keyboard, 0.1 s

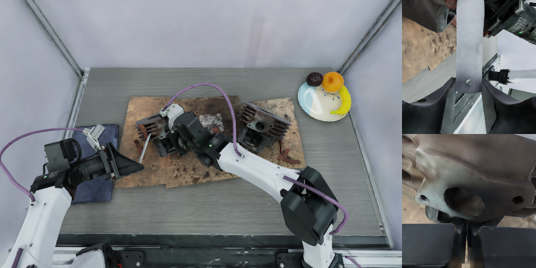R -98 734 329, -61 63 48, 69 13 71, 0. L -194 667 223, 80 36 47, 46 -88 -11, 32. Camera 842, -1 90 44, 100 1 0

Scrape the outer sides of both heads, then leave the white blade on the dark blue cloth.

L> a5 r4 s2 q1 x32
